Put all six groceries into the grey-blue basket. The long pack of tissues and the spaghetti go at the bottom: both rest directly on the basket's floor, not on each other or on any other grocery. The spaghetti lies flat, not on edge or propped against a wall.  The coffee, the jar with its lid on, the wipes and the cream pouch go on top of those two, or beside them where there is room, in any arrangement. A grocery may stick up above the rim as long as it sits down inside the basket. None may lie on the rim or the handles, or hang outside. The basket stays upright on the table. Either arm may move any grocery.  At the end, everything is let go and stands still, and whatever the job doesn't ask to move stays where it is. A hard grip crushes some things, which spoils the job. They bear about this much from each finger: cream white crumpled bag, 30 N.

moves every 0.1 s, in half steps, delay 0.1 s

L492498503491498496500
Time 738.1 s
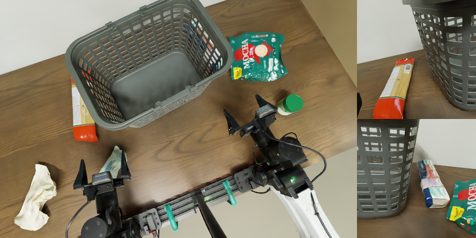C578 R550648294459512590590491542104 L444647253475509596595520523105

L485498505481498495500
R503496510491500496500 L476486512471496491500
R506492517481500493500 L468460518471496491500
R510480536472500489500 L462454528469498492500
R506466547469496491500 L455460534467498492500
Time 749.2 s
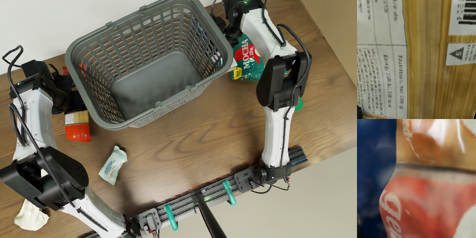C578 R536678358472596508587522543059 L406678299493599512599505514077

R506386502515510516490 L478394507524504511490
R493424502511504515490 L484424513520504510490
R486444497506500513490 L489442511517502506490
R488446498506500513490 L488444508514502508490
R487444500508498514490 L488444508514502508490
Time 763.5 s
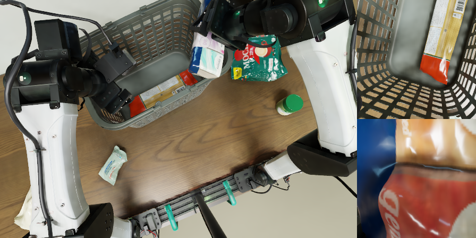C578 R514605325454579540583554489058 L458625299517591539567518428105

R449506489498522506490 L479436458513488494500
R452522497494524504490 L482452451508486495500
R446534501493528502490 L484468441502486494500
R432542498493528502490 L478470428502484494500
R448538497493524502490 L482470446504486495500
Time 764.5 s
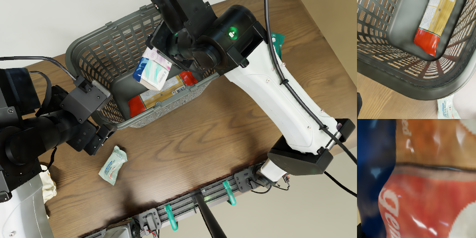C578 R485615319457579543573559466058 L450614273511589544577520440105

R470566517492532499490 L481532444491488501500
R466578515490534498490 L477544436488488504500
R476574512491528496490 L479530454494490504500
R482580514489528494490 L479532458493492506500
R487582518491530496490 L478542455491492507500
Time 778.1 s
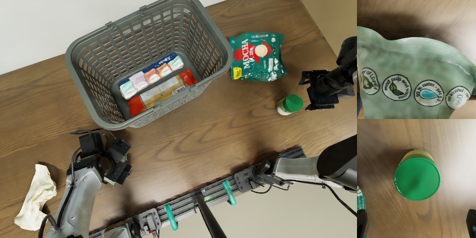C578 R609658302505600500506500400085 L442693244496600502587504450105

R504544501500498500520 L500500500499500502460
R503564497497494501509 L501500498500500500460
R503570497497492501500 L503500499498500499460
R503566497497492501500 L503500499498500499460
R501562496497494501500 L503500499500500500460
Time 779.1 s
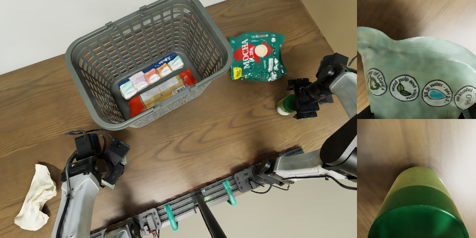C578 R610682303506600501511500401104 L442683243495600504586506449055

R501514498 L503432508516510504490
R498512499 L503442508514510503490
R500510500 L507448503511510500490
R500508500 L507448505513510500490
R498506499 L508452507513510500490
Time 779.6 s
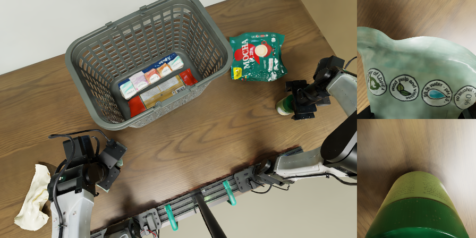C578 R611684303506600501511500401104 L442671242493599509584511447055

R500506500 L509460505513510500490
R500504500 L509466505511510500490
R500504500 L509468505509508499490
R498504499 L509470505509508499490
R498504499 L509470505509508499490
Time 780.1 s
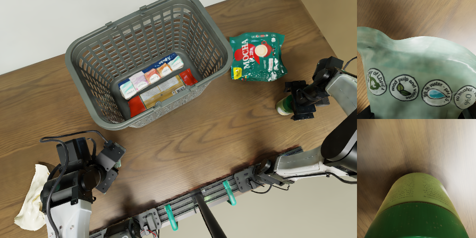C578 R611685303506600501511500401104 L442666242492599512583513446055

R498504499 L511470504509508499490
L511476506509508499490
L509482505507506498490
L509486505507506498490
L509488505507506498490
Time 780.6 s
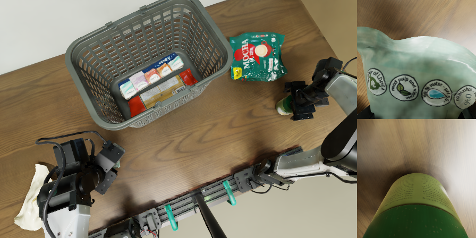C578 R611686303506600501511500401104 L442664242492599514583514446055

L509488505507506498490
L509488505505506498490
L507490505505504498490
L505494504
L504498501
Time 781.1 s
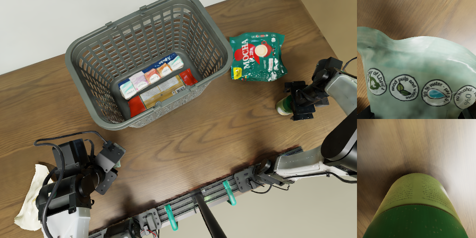C578 R611686303506600501511500401104 L443663242493598516582515445055

hold
hold
hold
hold
R500500500500500500460 L504470500504504501490
R500500500500500500460 L510440497507508503490
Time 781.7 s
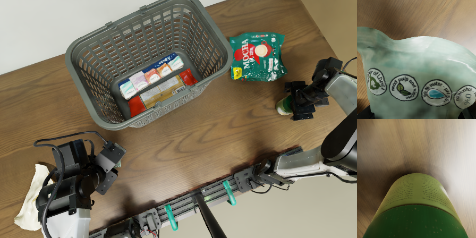C578 R611686303506600501511500401083 L444662242494599516581514444055

R500500500500500500460 L507434503513508505490
R500500500500500500460 L510428508516508504490
R500500500500500500460 L513428505512510502490
R500500500499500502460 L514420508514510503490
L509444510512508502490
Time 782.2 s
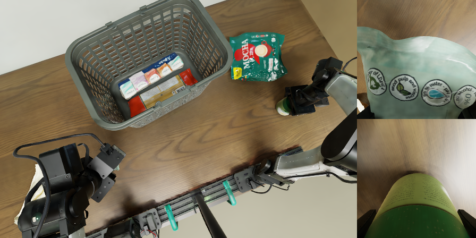C578 R611686303506600501511500401067 L446647242492597524578521441055

L510446512512508502490
L513440511509508504490
L515424516512510502490
L509448516507506503490
R495472502502500501490 L512440530509508504490
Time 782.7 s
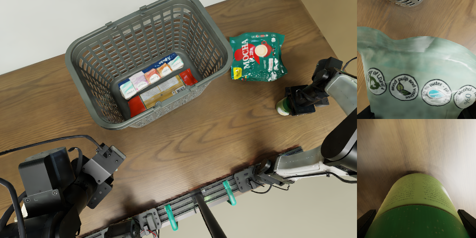C578 R611686303506600501511500401067 L449632244492593535573530438055

R492444505506500502490 L520424544509512504490
R480404514512498502490 L523408571516514504490
R477368532523496500490 L521412587516512504490
R471358549534496500490 L519440586509510504490
R464370550533496502490 L516464583505506504490
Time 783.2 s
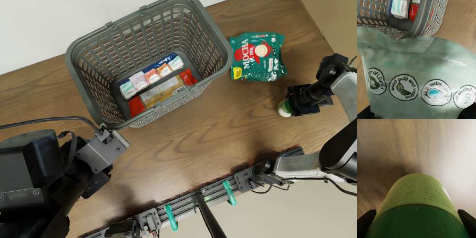C578 R607673301504600501513501401067 L455611259496587548563540433055

R457388541528498504490 L514474576502504505490
R468418533522500504490 L506488553
R481440527520502503490 L504494557500498504490
R491456518516504502490 L506496569500500504490
R492462516515502501490 L511496585500500504490
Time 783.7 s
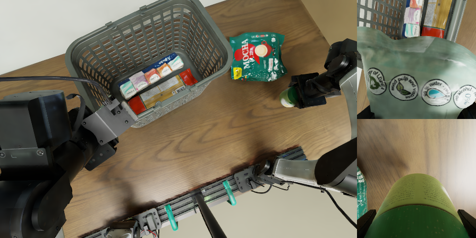C578 R602663305502600508514507401067 L459605271498585552558544431055

R492462514513502500490 L504504563
R492462514513502500490 L503518561496498505490
R492462514513500500490 L504524568496500505490
R496466516513500500490 L507530584496502505490
R496478509508500501490 L504554585490502505490
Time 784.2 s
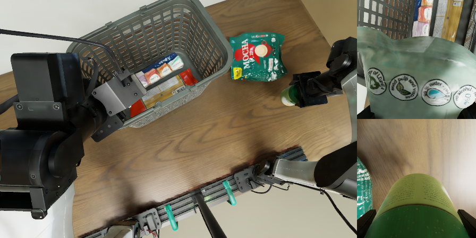C578 R602659306502599512514512402067 L463606285499585552555544429055

R497492503 L500568575485502505490
L498576568483502504490
L500580558481502504490
L501588549480502503490
L501592543480504501490
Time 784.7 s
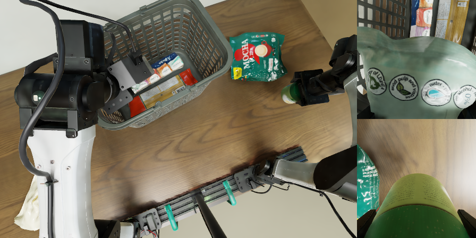C578 R602658306502599513514513402067 L464618296499590544553537424055

L501568532485502501490
L503578520480502501490
L504594517476502502490
L509610516472502500490
L507596509474502501490
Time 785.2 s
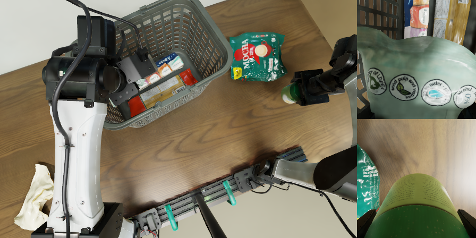C578 R602658306502599513514513402067 L465631303499593536551531420055

L509602505472502500490
L510604502472502500490
L513620500470502499490
L510602497474500501490
L507602492474500501490
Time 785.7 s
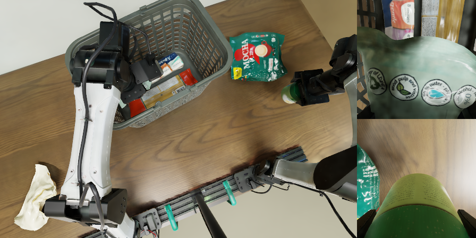C578 R602658306502599513514513402067 L467645304500597523550520416055

L507604492474500501490
L508620490472500500490
L507606488474498501490
L506600485476498502490
L502592488480498501490
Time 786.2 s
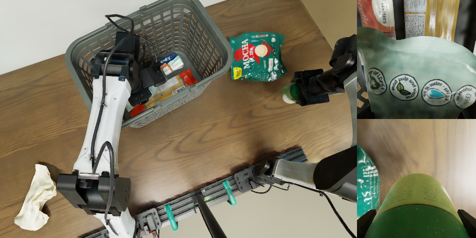C578 R602658306502599513514513402067 L468658304500599515548513413055

L501594485480498501490
L501594481478496500490
L501580481480496501490
L500570483483496500490
L500564483485496501490
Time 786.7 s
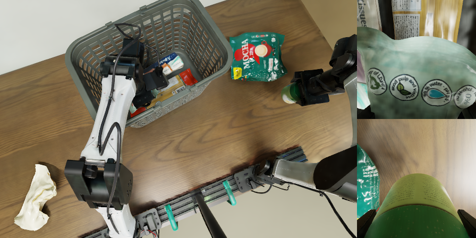C578 R602658306502599513514513402067 L469667305500599510548509413055

L500564483485496501490
L498564482483496500490
L498564482483496500490
L498564482485496501490
L498562482485496501490
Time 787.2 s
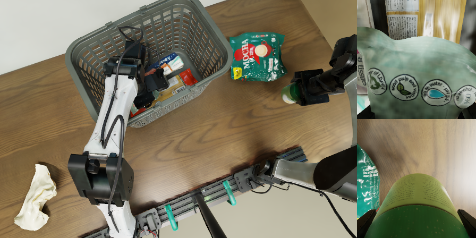C578 R602658306502599513514513402067 L469671305500600509548508413055

L499556480485496501490
L499550480487496501490
L499546480487496501490
L499544480487496501490
L497542480487496501490
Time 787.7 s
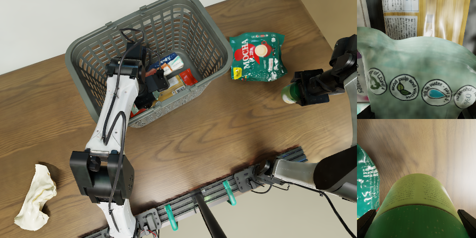C578 R602658306502599513514513402067 L469673305500600508548507413055

L497542480487496501490
L497536484489496500490
L497522490493498502490
L499508497
L499504497
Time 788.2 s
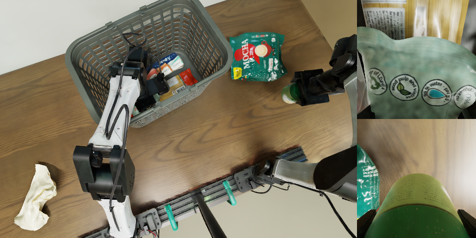C578 R602658306502599513514513402067 L469678303499600502549502413055

L499504497
L499504497
L499504497
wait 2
L498502499500500500540
L498502499500500500540
L498502499500500500530
L499496504
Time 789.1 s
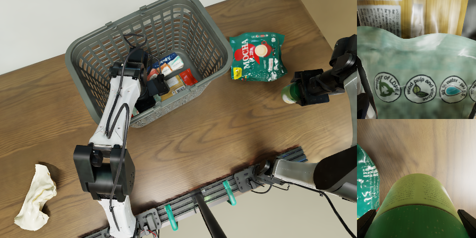C578 R602658306502599513514513402067 L469679302499600501549501413093

L499494504
L499494504
L499494504
L499494504
L500496504
L501470503504500500500
L501444503505498498500
L499414504510496497500
L498390516519496496500
L493374519524494494500
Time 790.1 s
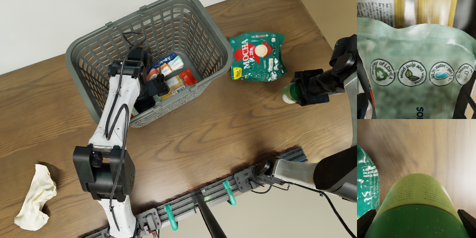C578 R602658306502599513514513402067 L469675300499600499550499413094

L489362517529492492500
L487384517526492493500
R476472508506498502490 L479382511527490491500
R451444516509494504490 L474376505528488489500
R430414527518492504490 L464358499533484487500
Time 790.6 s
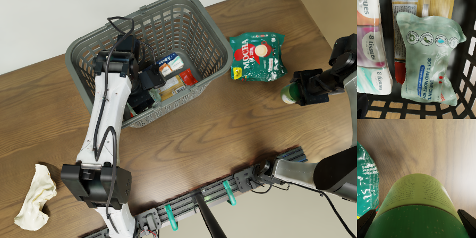C578 R598655307500599513516513402067 L466659302501600508553506415094

R420396530525494507490 L461342496537482486500
R415392528527496508490 L457334484540480485500
R412394524524498511490 L455338477542480486500
R411396522524498511490 L450342462542478486500
R411400520523498513490 L446344450540476485500
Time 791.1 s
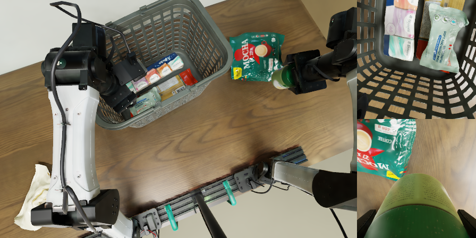C578 R580633312494596527525528407067 L456635299504596527564518425094

R409400519523498513490 L440356432538476484500
R408400517521496512490 L436370425537476486500
R419418516519498512490 L440406422528480489500
R429440518514500509490 L449446421515484489500
R438460517507502509490 L453476427508488490500
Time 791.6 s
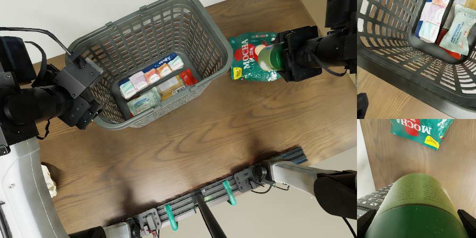C578 R560611315484589544529546416067 L441613285502588547577528443094

R460478515502504505490 L470488448504494491500
R458480516503504503490 L471492446505498493500
R448478519506502502490 L467498440504498495500
R436472523507498503490 L456502430501494496500
R459484519 L472492449
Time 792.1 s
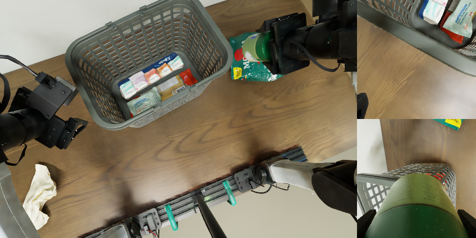C578 R547603316477585548531553421067 L430617275502590544583523450094

R455496522503504499490 L474498450503500497500
R444504524503502499490 L471508442501500496500
R427506528503500499490 L460516431500496496500
R450506530 L477506448
R451514533503504497490 L480506450503502499500
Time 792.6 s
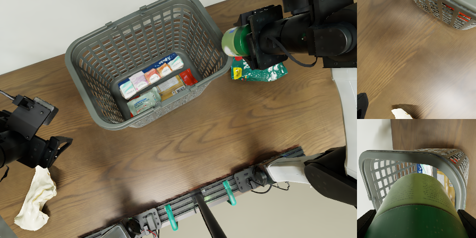C578 R534601318473584547534554423067 L420621264501591541587519454094

R444522535503504497490 L476512444501500498500
R429530535501502496490 L465518435499498497500
R450530530 L477510453
R454538532500504494490 L480512452500502500500
R451540533500504494490 L477516447499500497500
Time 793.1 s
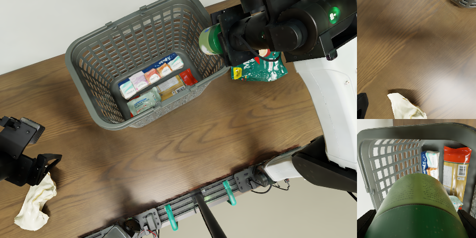C578 R522605321472584547537554424067 L413627255501593537589516457094

R439552532498502493490 L466522436497498497500
R455548530497504492490 L479512454
R458552527497504492490 L481518454499502497500
R458554527497504492490 L477526448497500497500
R448564525495502490490 L468534439495498496500
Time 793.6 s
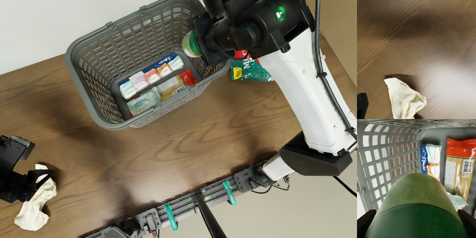C578 R512613323473586543540551424067 L405632245501594533591513460094

R462558522495504490490 L476524457
R467564520493504489490 L474528456497502497500
R470566517493504489490 L468534449495500496500
R465580514490504488490 L461544438491498495500
R471570515492504488490 L472534455493500495500
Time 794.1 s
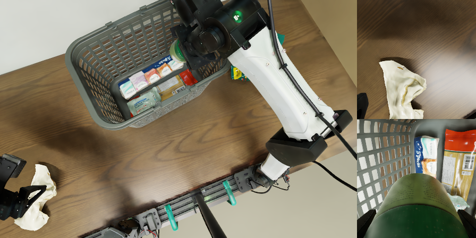C578 R503623324477590538544544422067 L398638234502596530593509464094

R479578509488504487490 L473534453493500497500
R485582505485504484490 L469538447494500498500
R485596499481504482490 L462546436491498496500
R488584498483504483490 L473538451493500495500
R498584495481504482490 L475538452493500495500
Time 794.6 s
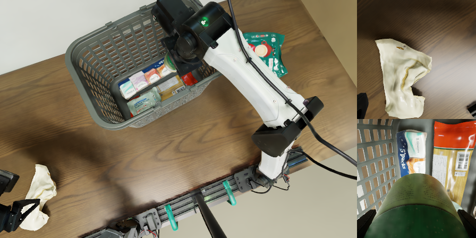C578 R498639324485595527547531418067 L390647223504597524594504467094

R504586491479502481490 L472542449493500495500
R504596489475502480490 L465552440491498495500
R504582491479502483490 L477542453493500495500
R504586489479502483490 L478542455493500495500
R504580491482504485490 L478542457493500495500
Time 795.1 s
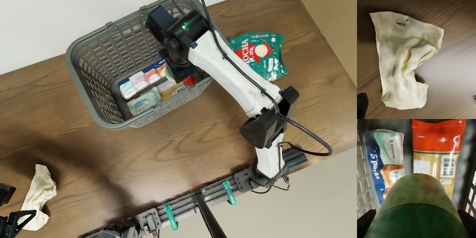C578 R498651323493599516550517415067 L383655214505598520595501470094

R504582489482504485490 L476546457493498495500
R507582488482504485490 L481542461494500493500
R509566488483502487490 L492526471
R509562488485502488490 L492522476
R511558489487502489490 L489520479498500499500
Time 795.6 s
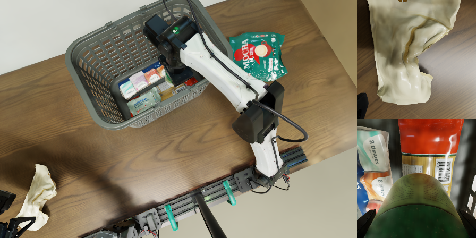C578 R497659322497599510550510414067 L379662208508598517596497471094

R510556491490502488490 L490522481
R512556490490502488490 L496520483
R512556490490502488490 L497518484
R512556490490502488490 L498516482499500497500
R510556491489502489490 L498518482
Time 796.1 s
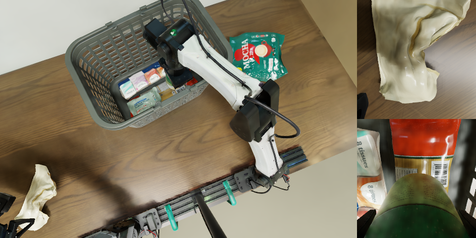C578 R498663321500600507550506414067 L376665206507599516596498472094

R510554491489502489490 L497518484498500495500
R510550491491502490490 L500514487
R512544492491502490490 L502510490
R509540493493502491490 L501502492
R509538493493502491490 L501500492
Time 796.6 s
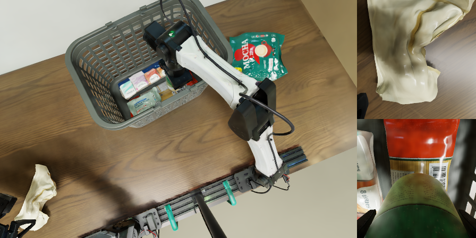C578 R498665321501600505550504414067 L376668205509599515596496472094

R509538493493502491490 L501500492
R508536495494502493490 L501500492
R508530495494502493490 L500500494
R506520496
R503508499
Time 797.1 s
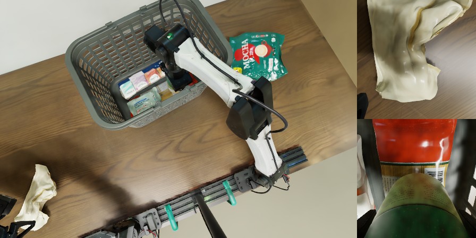C578 R499669320504600502550500413067 L376668204508599515596496472094

hold
hold
hold
R499500502500500500539
R500500500500500500539
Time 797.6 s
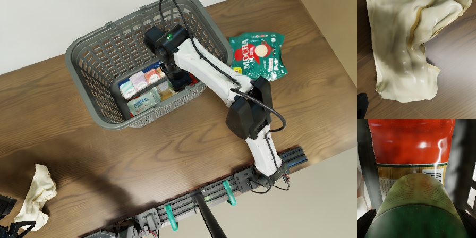C578 R499670320505600501549499413075 L376668204509599515596496472094

R499500502500500500529
hold
hold
hold
hold
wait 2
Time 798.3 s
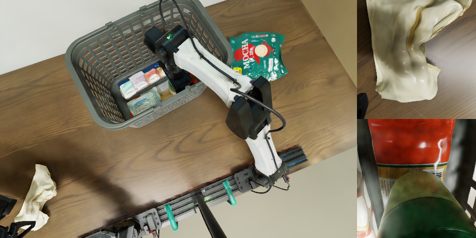C578 R499670320505600501549499413104 L376668204509599515596496472094

R499472504505500504500
R499444504510500508500
R498416510516500515500
R500392513521498519500
R497366520529498526500
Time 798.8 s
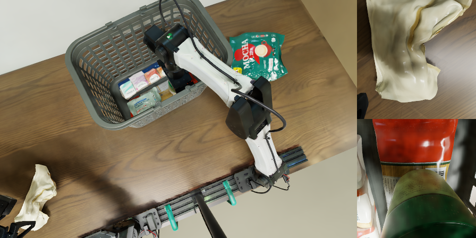C578 R498668321503600503549501413104 L376668204509599515596496472094

R493354525534498528500
R495352530540498530500
R499358536543500529500
R520350533544502525500
R540344530545504523500
